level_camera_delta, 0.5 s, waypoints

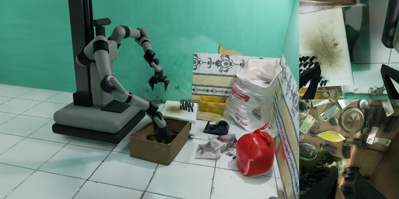R 82 862 1537, 5 100 -7, 98 -7 -19, 23. L 67 632 1935, 4 100 0, -94 4 34, 89. Camera 918, 0 34 94, 100 0 0

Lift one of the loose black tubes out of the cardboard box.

R501540501501495499501 L498501501
